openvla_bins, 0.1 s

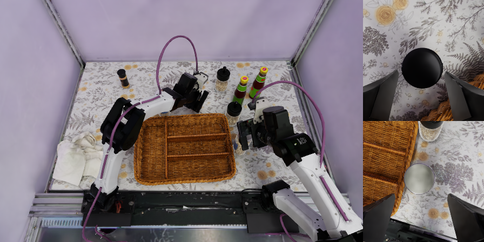R 257 54 856, -20 -19 96, 95 -28 14, 85. L 58 -88 1085, 45 -14 88, 80 51 -32, 73. Camera 953, -2 -51 -86

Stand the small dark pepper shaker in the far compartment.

128 128 128 128 128 128 255 128 128 127 128 128 127 218
